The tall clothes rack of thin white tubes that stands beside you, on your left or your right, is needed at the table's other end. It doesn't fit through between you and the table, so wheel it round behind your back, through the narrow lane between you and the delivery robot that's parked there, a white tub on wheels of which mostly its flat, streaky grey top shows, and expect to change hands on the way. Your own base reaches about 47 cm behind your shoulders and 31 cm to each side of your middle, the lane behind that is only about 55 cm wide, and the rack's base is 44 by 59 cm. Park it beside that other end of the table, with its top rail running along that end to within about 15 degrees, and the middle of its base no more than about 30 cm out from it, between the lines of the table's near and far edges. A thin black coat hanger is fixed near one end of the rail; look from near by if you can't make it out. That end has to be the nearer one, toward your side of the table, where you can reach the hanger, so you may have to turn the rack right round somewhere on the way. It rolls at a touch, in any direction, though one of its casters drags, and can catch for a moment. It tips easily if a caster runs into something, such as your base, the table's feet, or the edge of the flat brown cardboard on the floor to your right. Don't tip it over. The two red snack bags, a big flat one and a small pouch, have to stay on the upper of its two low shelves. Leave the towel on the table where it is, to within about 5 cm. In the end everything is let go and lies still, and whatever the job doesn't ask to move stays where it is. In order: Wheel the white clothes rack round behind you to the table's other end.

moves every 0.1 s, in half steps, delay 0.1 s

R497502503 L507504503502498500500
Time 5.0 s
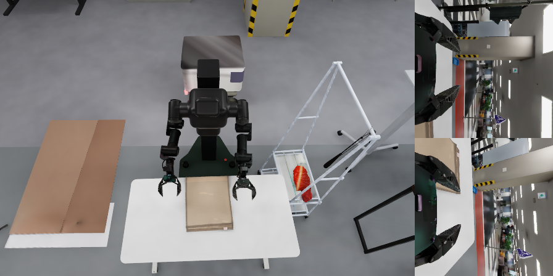C557 R435913394505525403400503495095e437893543 L560900384502497400400501498095e565896536

R493504506502502500500 L515508503504494499500
R481510515504502501500e458490512 L535518508508486498500e534494504
R472512519506504501500e444486517 L548524513510482498500e545492506
R462518530509504504494 L561534523515478494500
R457520537511504504494 L577540531519472495500
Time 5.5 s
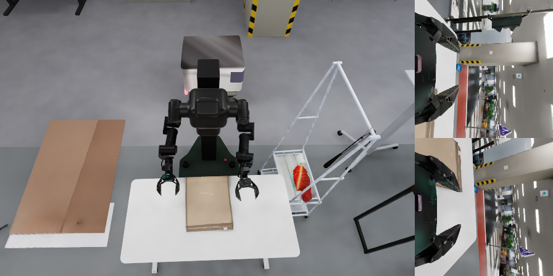C557 R431915397503528404400503498095e430891545 L569904386513503401401503487095e569895537

R447520545512506506492e450474534 L592540544521466493493e525490521
R443518548514508505494e439468537 L601540554521462491493e535486518
R442520553514506507493 L595536564522464489491
R445516554514504505494 L595532570522464489494
R445516556515506505493e462462538 L594522579522462487494e518488523
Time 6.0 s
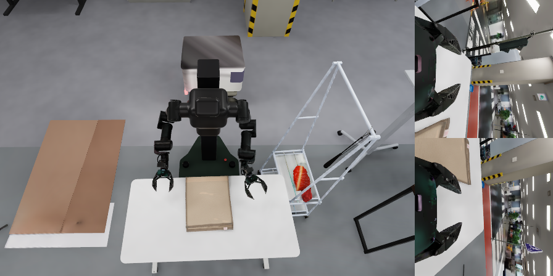C557 R419920408497539408400500503086e421885553 L593915400544519412411515458087e573893542

R445512556514506507494e457458537 L592518585522462487500e525486521
R448510559514504509493 L582508588521466485495
R449510563516504507495 L582506594521466483500
R451502563516504508493 L577496599521466483494
R453500564516504508495e473454535 L574492604521464483500e513486522
